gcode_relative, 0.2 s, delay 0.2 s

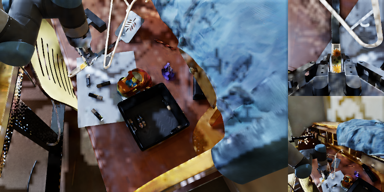R 411 103 26, -1 0 -100, 65 -76 -1, 21. Camera 574 -409 704, 4 46 -89, 100 -8 0

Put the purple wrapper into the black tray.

G91 G1 X-0.1 Y0.1 Z5.4 A-0.1 B-0.3 C0.0 S41.6
